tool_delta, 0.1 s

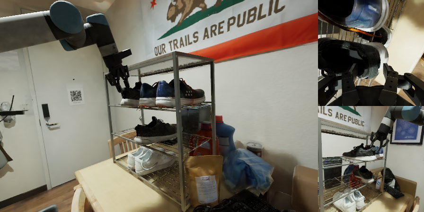R -172 -22 702, 19 92 35, -43 40 -81, 49. Camera 506, -1 12 99, 100 7 0

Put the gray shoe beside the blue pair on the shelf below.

R500502510499500500501
